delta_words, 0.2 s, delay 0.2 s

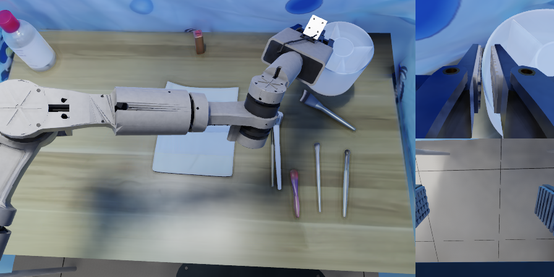R 515 637 128, -2 100 -1, 8 1 100, 81. L 193 585 424, 42 60 68, 85 1 -53, 7. Camera 768, -5 94 33, 100 5 0

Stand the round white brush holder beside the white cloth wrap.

R right 0 L left 8 up 6 away 3 ccw 1 close 7
